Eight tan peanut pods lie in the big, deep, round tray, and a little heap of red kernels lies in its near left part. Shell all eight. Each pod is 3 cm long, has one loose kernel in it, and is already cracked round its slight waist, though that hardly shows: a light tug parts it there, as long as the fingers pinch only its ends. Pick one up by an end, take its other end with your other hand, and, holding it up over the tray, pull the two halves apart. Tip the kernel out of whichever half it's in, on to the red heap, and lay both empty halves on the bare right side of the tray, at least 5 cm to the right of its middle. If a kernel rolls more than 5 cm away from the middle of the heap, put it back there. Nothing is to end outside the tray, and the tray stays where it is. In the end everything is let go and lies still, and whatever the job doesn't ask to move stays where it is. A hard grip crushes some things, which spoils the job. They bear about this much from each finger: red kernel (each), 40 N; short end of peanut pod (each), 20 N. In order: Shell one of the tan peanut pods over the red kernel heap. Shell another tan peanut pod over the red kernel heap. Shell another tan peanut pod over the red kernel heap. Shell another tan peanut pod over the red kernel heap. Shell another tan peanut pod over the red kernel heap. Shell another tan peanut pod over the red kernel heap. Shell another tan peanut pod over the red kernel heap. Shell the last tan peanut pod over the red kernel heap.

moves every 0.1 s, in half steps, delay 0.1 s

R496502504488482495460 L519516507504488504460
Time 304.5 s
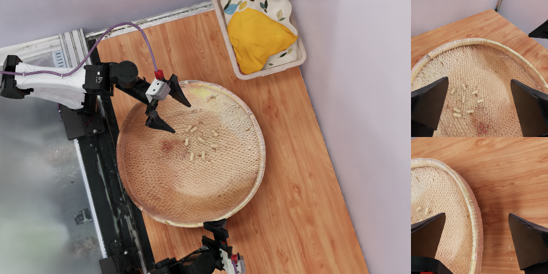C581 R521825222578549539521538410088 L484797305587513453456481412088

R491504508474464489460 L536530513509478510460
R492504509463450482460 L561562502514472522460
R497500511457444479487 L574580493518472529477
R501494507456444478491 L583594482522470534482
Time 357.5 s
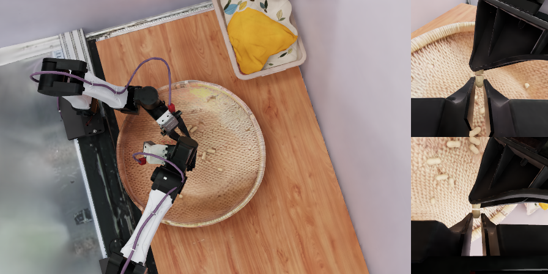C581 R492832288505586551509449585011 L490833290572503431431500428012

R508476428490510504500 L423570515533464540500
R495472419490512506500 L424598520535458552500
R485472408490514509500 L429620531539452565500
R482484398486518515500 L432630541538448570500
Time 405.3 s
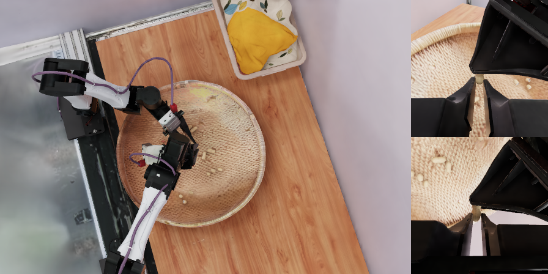C581 R493832288519587545494455589012 L492833290571502430430500429011

R499496499
R499496499
R499494493497500500500 L499500501
R499492487494498502500 L497504503
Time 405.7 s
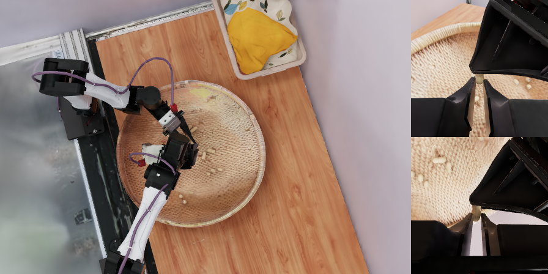C581 R493832288519587545494455589012 L492833290571502430430500429011

R505480482496498501500 L496508504
R513468478499500501500 L491512505
R510472469498500504500 L470524505506492510500
R505476463495500507500 L449534508516482521500
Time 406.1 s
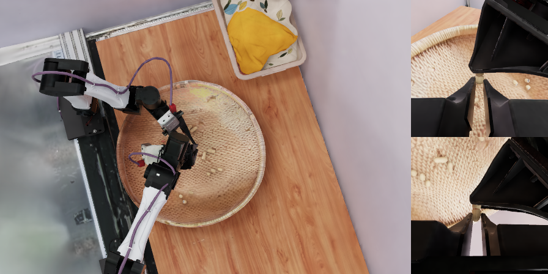C581 R492831288518588544494456590012 L492832289570500428428501430011

R507480448495502510500 L426560513525470537500
R515478430491506508500 L414580518533462546500
R512480417491508514500 L415598519537456553500
R502476412492508518500 L418622528539450565500
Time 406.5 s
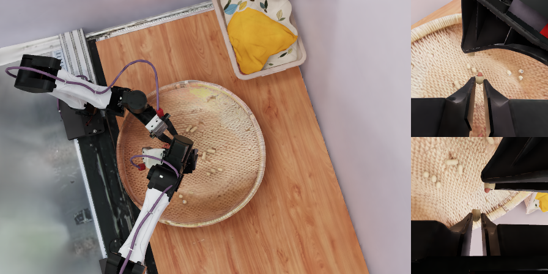C581 R493831282513591539499460592012 L481832289576511436436502423011

R497480409494510524500 L421636538540446572500
R494490406493510528500 L425634548538442573500
R492508410491512532500 L435620550535440573500
R491524414491514535500 L445596546531440568500
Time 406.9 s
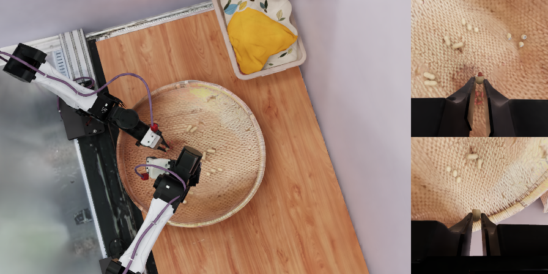C581 R495830272508593535508465593012 L469848289578543455450500413011

R486538424488514538500 L462572539526440562500
R486542433488516538500 L467564535522440561500
R482548444489516539500 L473556532516442560500
R483560451488516540500 L474548528512444559500
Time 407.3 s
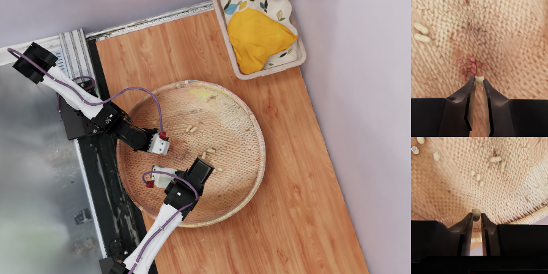C581 R496834262498596529520472594012 L463859292568571481472501404011

R481576455485516543500 L480534523508450554500
R481582461483516544500 L482526519507454550500
R479580468483516544500 L483520517504458547500
R478576472483516544500 L483516517503460546500
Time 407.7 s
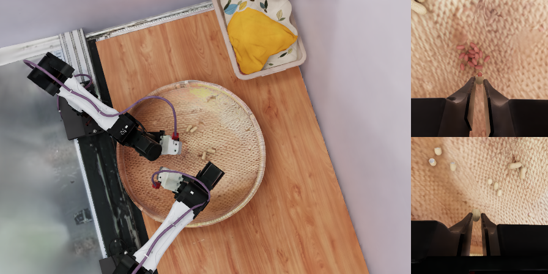C581 R497843258485596523531483594012 L462864292551586497491501400011

R488572481486516539500 L481512514499464544500
R500568492492516534500 L479510513498466542500
R500562494497512524500 L477506510496468541500
R498556494502508517500 L478504509496470541500
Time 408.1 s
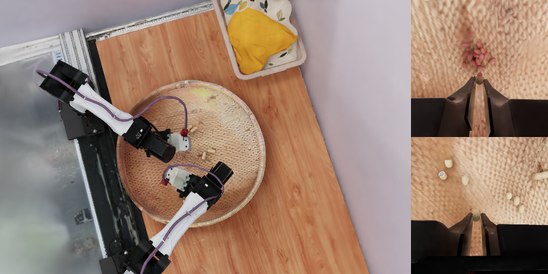C581 R496856255471595515539497592012 L463866293535594503507501400011

R493546495504504510500 L477502507496472541500
R486548491504504510500 L478500509496472541500
R488546489501504510500 L475500508495478542500
R488544489501504510500 L475498508493482544500
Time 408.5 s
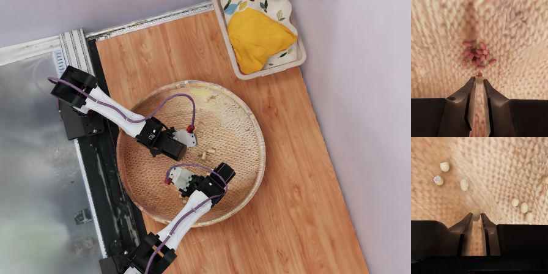C581 R497863255470594515540498591012 L463866293520598504518500402011

R488536489501504510500 L474498507493488546500
R487532488501502510500 L474496507492492548500
R487528488502502511500 L480496502493496549500
R488524489502502511500 L484494501493498549500
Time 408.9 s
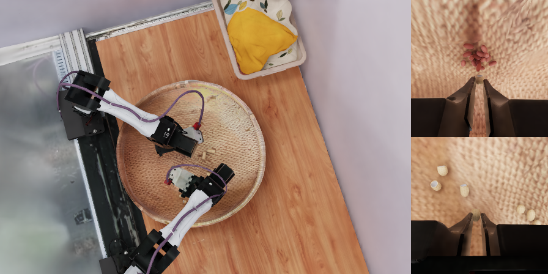C581 R496868255469594515541499591012 L464866293504600501524500403011

R487522488501502510500 L489492497493502549500
R488520489501502510500 L487492498493502549500
R487516488501502510500 L476490503493502541500
R487512488501502510500 L467488508497502532500
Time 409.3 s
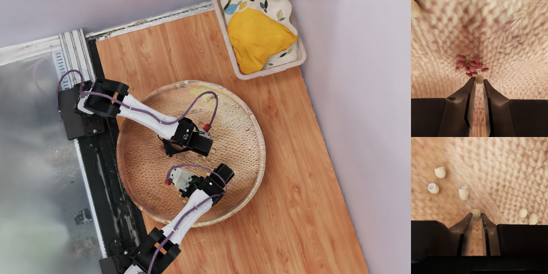C581 R496870255469594515541499591012 L469867291488599497525500403011

R487510488501502510500 L461484510499500523500
R485508486501502510500 L467484508500500518500
R485508486501502510500 L474486507501500516500
R485508486501502510500 L477486507501500513500
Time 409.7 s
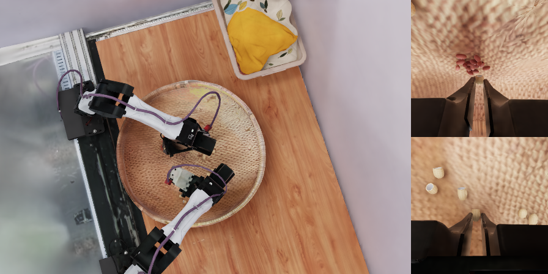C581 R496870255469594515541499591012 L467867292482598496524500403011

R489506488501502510500 L480488507501500513500
R495500494502502506500 L484492506501500510500
R496498498 L488496505501500507500
R496498498 L493500501
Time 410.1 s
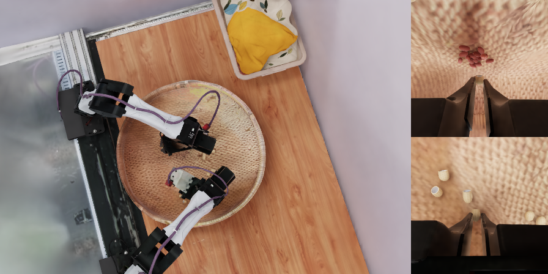C581 R495872253466593516543500590012 L465865292477597495524501403011

R497498500 L497502500
hold
hold
hold
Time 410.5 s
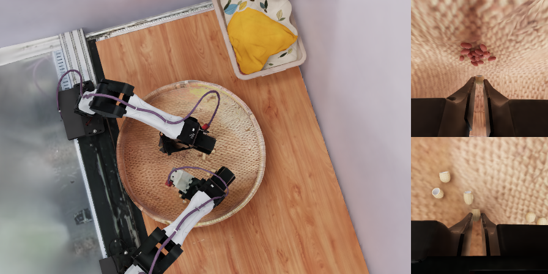C581 R495872253465592516543501590012 L464865293476597496524502403011

hold
hold
R489484488496498504512 L506496500505494493500
R480470478491498508512 L510494502508490488500
R475438472490502506510 L520484501514484480500
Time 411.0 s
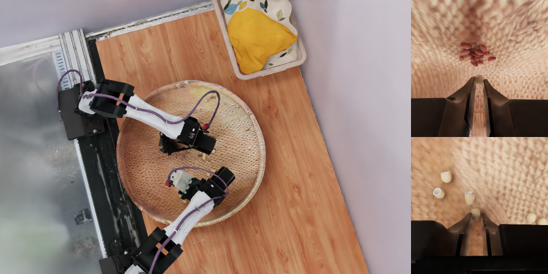C581 R494872252464592515542502591018 L464865293476597496524502403011

R476408473493504504500 L527476497517480471500
R487370477501514489500 L550464485522476459500
R496342477507522475500 L571456469524476449500
R494338460508536464500 L602456446526474439500
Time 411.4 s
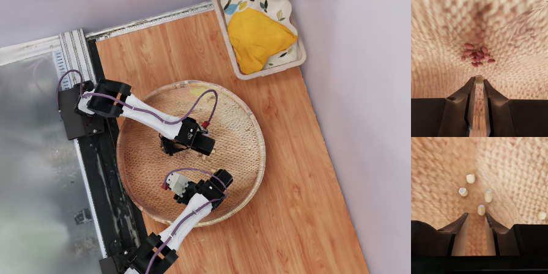C581 R490862248461591512543506590023 L467864292483599502531507405011

R489348443508544458500 L627460432527472434500
R501368429508548455500 L643472421527470431500
R513386424507548456500 L648492417527470434500
R552400427510548457500 L633510421523472439500
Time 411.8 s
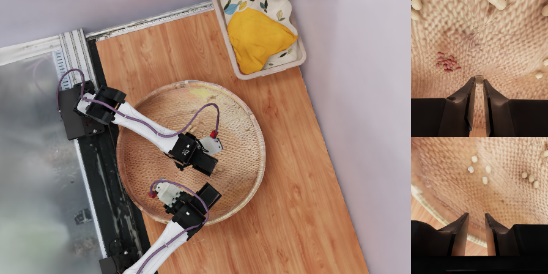C581 R489838241484595526557488581023 L483857280511599511540506409011

R586412426511550455500 L620512428519474440500
R624430417511550458500 L591518446513478448500
R648438417512546457500 L572522457508482455500
R663446422514540458500 L547534477506486468500
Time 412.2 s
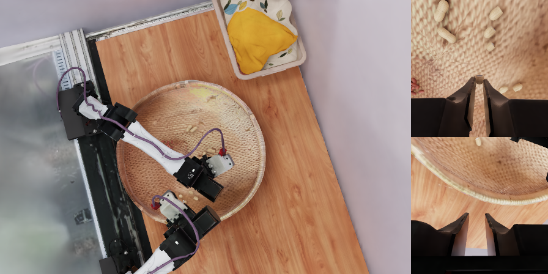C581 R498827228505595531571475566023 L497862269530593521548505412011

R673448426512532457500 L533546492504488478500
R671460431511526461500 L520548501504490483500
R667476432508522466500 L508548506506492489500
R641486444506518473500 L511532503505494490500
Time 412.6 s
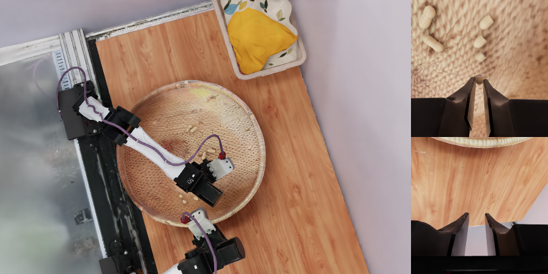C581 R519824213523592531579463549023 L499868267534591524550504414011

R620486455504514478500 L514518501503494489500
R585478481504508478500 L516508499502494487500
R561472496504502480500 L514506501502494487500
R542470505504500480500 L511506501502494487500
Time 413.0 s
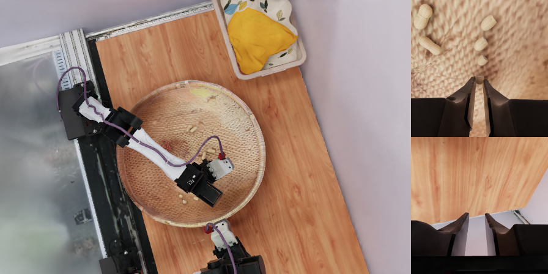C581 R531826205529591529582461542023 L499870267534591524551504414011

R536472508504500483500 L510506502503494489500
R535474506502502485500 L508502500502496490500
R534474505502502485500 L509498498500498492500
R531476505504502486500 L509498498500498494500
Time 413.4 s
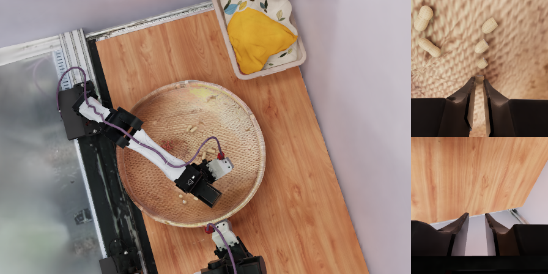C581 R533825206531590530581458542023 L499871268536589526552504415011

R523486501502502490500 L507498499
R511496501 L509496498
R504500499 L507498496
L507498496
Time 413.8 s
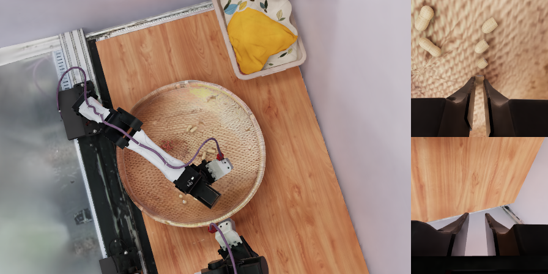C581 R536822206536588531578453542023 L499871268537589527552504415011

L506498495
L506498495
L506498495
L504498496
L503498495
L496490501501500501516
L487482509502500506516
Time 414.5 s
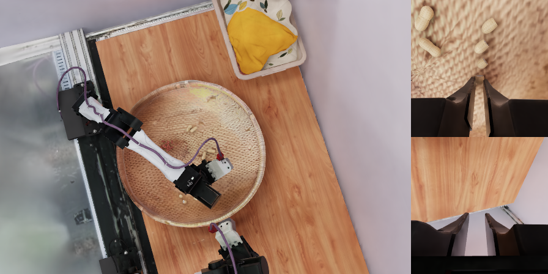C581 R537822206536588531578453542023 L500871267538589527553503415013

L470460527509488510513
L456438544515478514500
L463410546515460508500
L475392547514446501500
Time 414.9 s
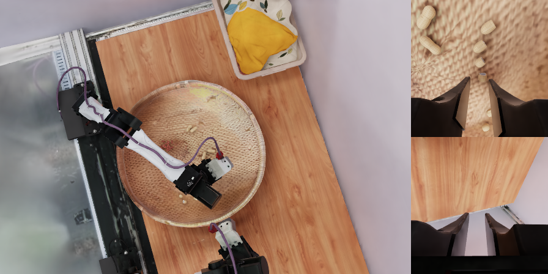C581 R537822206536588531578453542023 L500868267537588528558502418027

L485404556514434495500
L486436571516428497500
L472496598521426508500
L465534617522426515500
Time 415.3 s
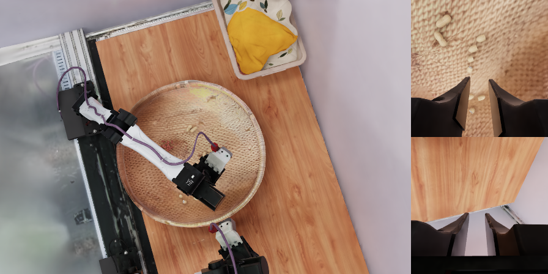C581 R537822206536588531578453541023 L505852268539585535578489439027

L465550611523436517500
L470552596522446515500
L462552571522464518500
L454552557520478522500
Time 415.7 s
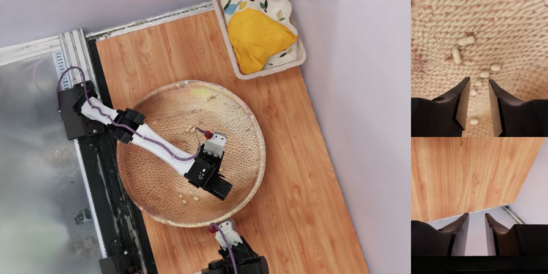C581 R536823206536588531578454541023 L507858278526584547594490466027

L451534547518488524500
L457518541517494522500
L464508538516498521500
L462506536516498521500
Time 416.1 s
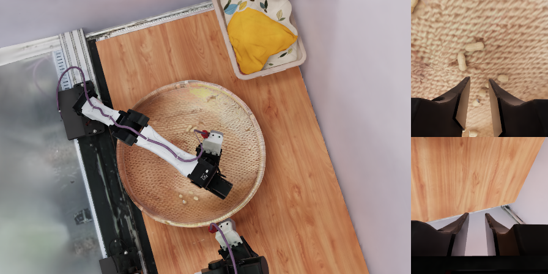C581 R536823206536588531579454541023 L506863280522584550596492473027

L462506536516500521500
L462506536516500521500
L464504535516500521500
L466502531514500519500
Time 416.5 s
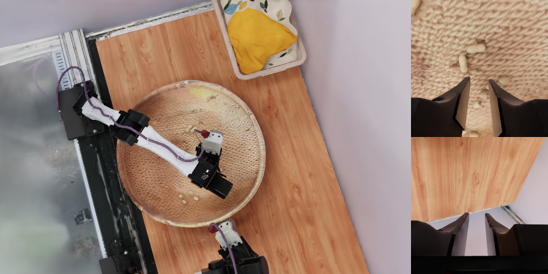C581 R536823206536588531579454541023 L505864282520584551596493473027

L469500522512502516500
L478494514506502510500
L485490508502502506500
L491490502
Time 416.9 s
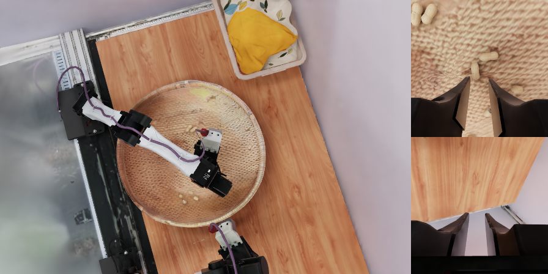C581 R536823206536588531579454541023 L502865285514582555596501473027

L496492501
L499492499
L500492497
L500492497
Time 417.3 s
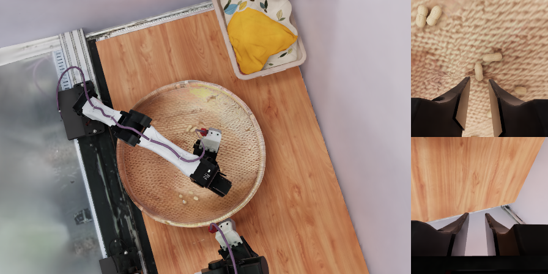C581 R536823206536588531579454541023 L501865285513582556596503473027

L500492497
L501492499
L500492497
L503492497
L503492497
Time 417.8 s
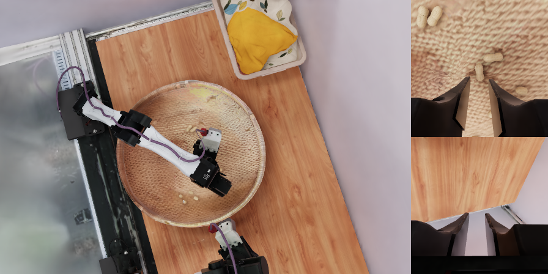C581 R536823206536588531579454541023 L501865285513582556596503473027

L503494497
L503498497
hold
L503504497
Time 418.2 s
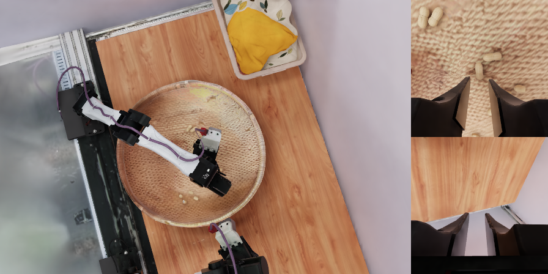C581 R536823206536588531579454541023 L501864285514582556596502473027

L503504497
L501504499
L503504497
L501504499
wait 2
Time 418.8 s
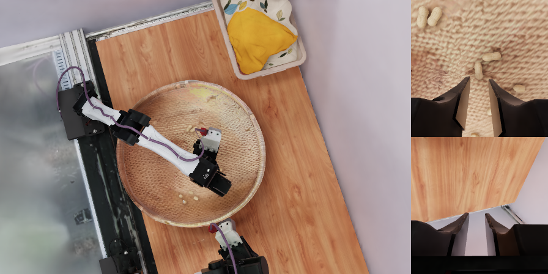C581 R536823206536588531579454541023 L501864285514582556596502473027

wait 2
L500514497
L502526493499500499500
L500534494
L498540494
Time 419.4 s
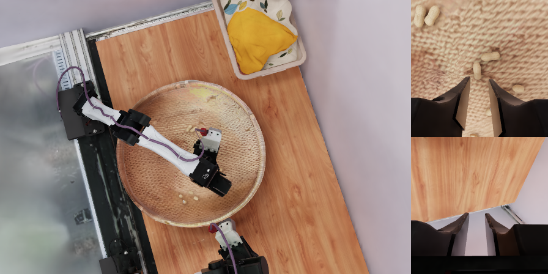C581 R536823206536588531579454541023 L501865285515582555596501473027

L499532493500502500500
L499526493
L500522494
L498522494
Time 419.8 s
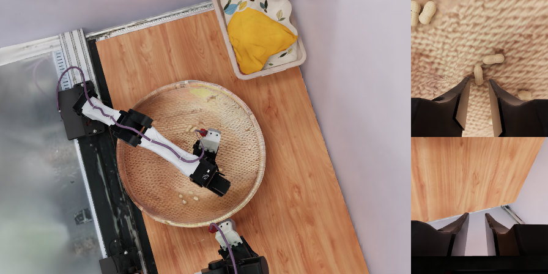C581 R536823206536588531579454541023 L501870285514582556596502473027

L500512494
L500508494
L498506494
L498504494
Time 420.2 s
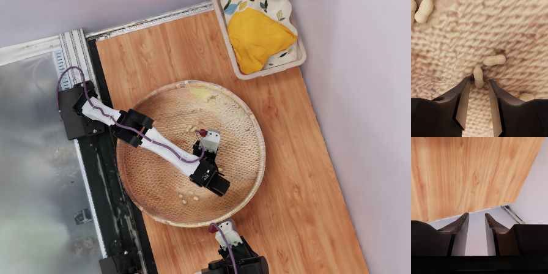C581 R536823206536588531579454541023 L501871285515582555596501473027

L498504494
L498504494
L499504496
L499504499
L500504500
L500504500
L500504500
hold
L500504500
L500504500
hold
hold
hold
L499502499
L499500499
L497502497
L497504497
L497504497
L497504497
L497504497
L497504497
L497504497
L497502497
L497502497
L497502497
L497504497
L499502499
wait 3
R500500500500500500513 L499502499501498501482
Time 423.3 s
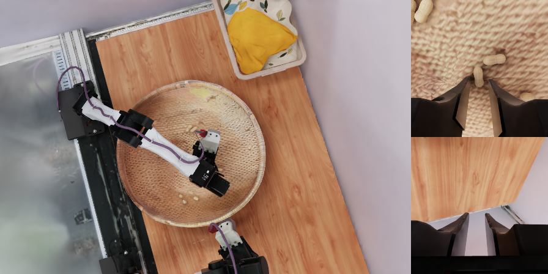C581 R536823206536588531579454541023 L501871285515582556596501472027

R500500500500500500513 L499502499501498501482
R500500500500500500510 L497502500501500501487
L493502504
L493502504
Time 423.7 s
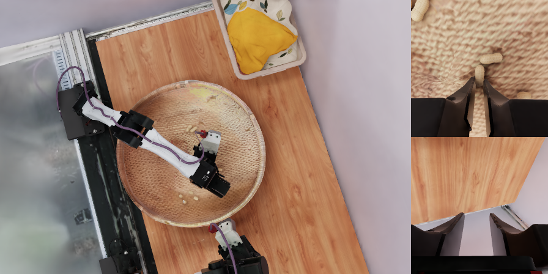C581 R536823206536588531579454541036 L502871284516582556596500472012

L493502504
L510484499500506497500
L527466494500512492500
L532442491502528482500
L538418488504542472500
R495498510 L536392489507556459500
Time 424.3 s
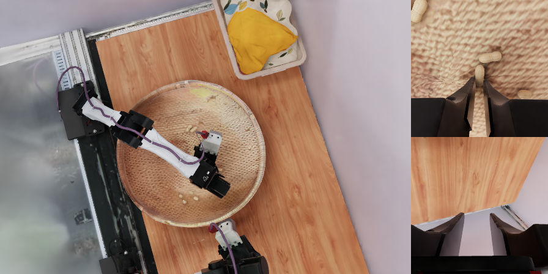C581 R536823206536588531579454541036 L501871284518581555595501467012

R489498521499500499500 L538368488506564449500
R475494544497496497500 L547352487504568438500
R461492564496492496500 L555348486502568434500
R444492593495486494500 L555356486504568432500
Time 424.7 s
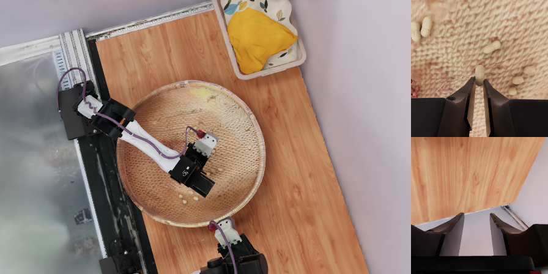C581 R535822209536588530578454542036 L497862284541577548580495441012

R432496604495482494500 L550364487505568434500
R427504611495480494500 L543370488505568434500
R428506612493480493500 L539368487504566432500
R431508612493478493500 L535368482500568431500
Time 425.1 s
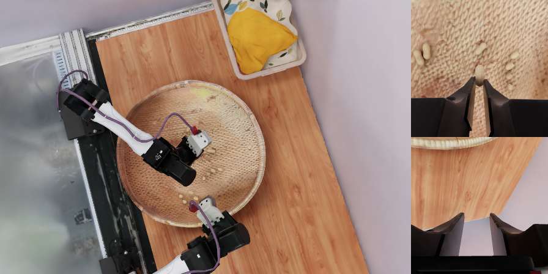C581 R525819226535587534569452553036 L495853286567567532554485417012

R432506614492476491500 L534370478497570433500
R434506615494474490500 L528374478495570432500
R436508618494470490500 L525374477495572432500
R439508624492466488500 L522376483494570430500
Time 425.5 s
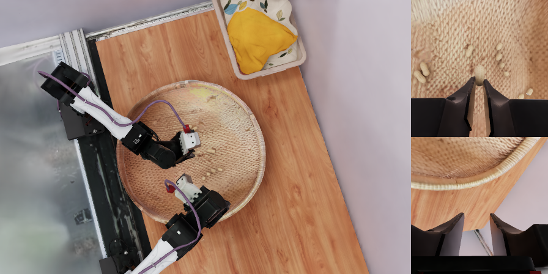C581 R512818245532587538557451566036 L492848286584554506520480404012

R444510630491462487500 L519374483494572427500
R444512636491456484500 L517372480493572426500
R442512637493450483500 L511374479494574425500
R447518627493444480500 L508374479495574422500
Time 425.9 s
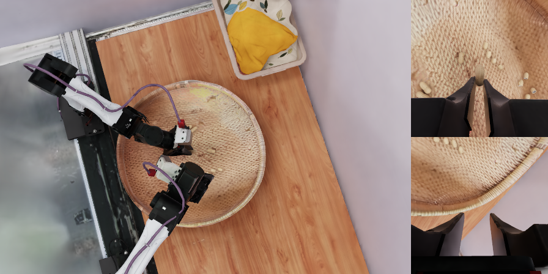C581 R501819264527587541539451578036 L490845287589541478486479403012

R452520618493442480500 L501374480496576420500
R465524593491448481500 L502384487497572422500
R474524576493452483500 L500390492499568423500
R484524557495460486500 L503404497501558429500
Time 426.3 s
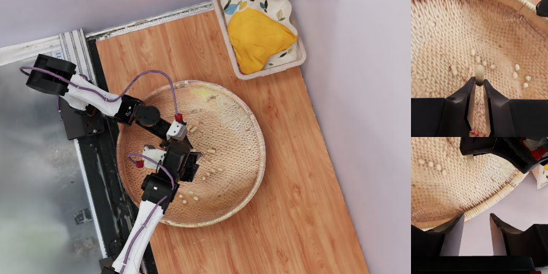C581 R494822279522587544515452587036 L490841288583525450454482413012

R489524542495464488500 L506424500502550436500
R491522532496472493500 L507434502503538446500
R490528525495478494500 L511438506501526453500
R492530521495484497500 L510434505501518459500
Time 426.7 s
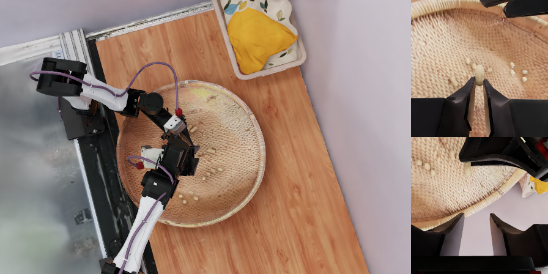C581 R494822283521586546501453588036 L491841289574515434435487425012

R492528518496488498500 L511432503501510462500
R491530514494490500500 L511432503499506463500
R491530514496492501500 L512434505501502465500
R489530512496492501500 L514436506499500466500
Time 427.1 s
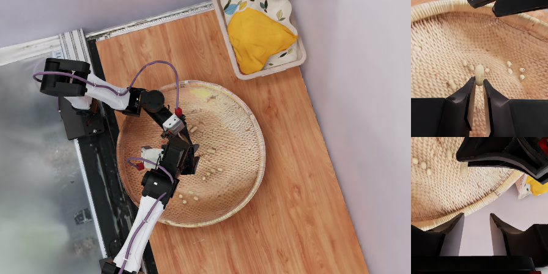C581 R494822284521586547498453588036 L490840288570512430431489429012

R491532511496492501500 L515438508500500467500
R492530509494494502500 L514444509500500470500
R493524507496496501500 L511450506500500476500
R494510505 L508458503498500480500
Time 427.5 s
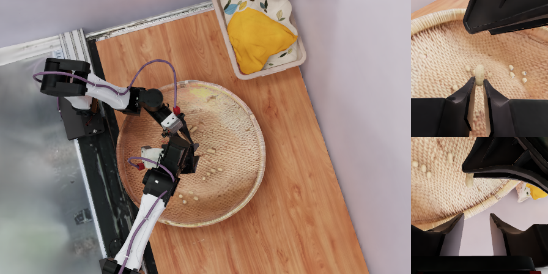C581 R494825285520587546496454589036 L491837289570508429430494429012

R494500502 L506466500498500486500
R499494499 L504476499499500490500
R500494497 L503486500
R500494497 L503494500
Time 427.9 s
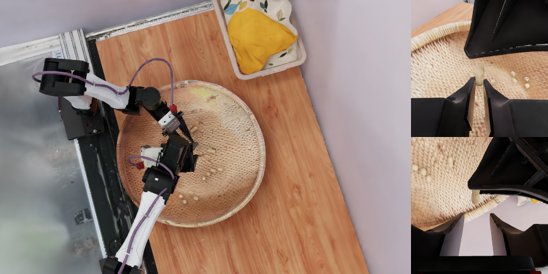C581 R493827285519587545495455589036 L492833289570502429429499430012

R500494497
R500496497
R500496497
R500496497 L503504500
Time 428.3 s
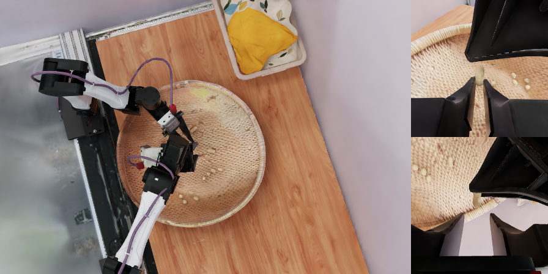C581 R493827285519587545495455589036 L492832289570501429429500430012

R500494497 L500506500
R500494497 L500508500
R500494497 L500508500
R500494497 L500508500
R500494497 L500508500
R500494497 L500508500
